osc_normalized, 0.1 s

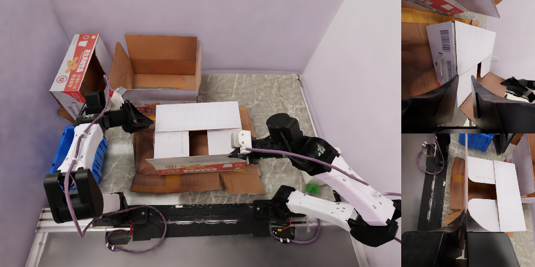R 110 -86 286, 12 87 -48, 96 1 27, 2. L 291 192 207, 45 -76 -46, -2 -53 85, 30. Camera -191 45 943, 50 -6 -86, -5 -100 4

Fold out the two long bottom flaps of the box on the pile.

[0.001, 0.002, 0.002, 0.000, 0.000, 0.000, 1.00, 0.000, 0.000, 0.000, 0.000, 0.000, 0.000, 0.29]
